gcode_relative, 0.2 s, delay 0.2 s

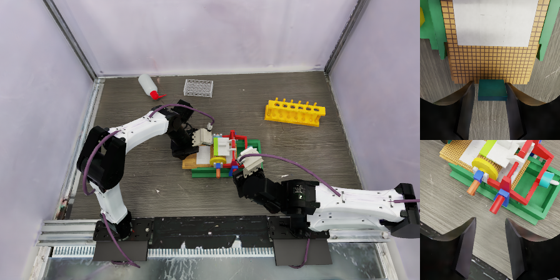R 136 -108 164, 74 44 -51, 51 -86 -1, 40. L 284 98 61, -2 -31 -95, -100 -2 3, 41. Camera -171 -29 950, 50 2 -87, -1 -100 -3

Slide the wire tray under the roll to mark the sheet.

T1 G91 G1 X0.0 Y0.0 Z0.0 A0.0 B0.0 C0.0 S40.5
T2 G91 G1 X0.0 Y1.2 Z0.5 A0.0 B0.0 C0.0 S39.6
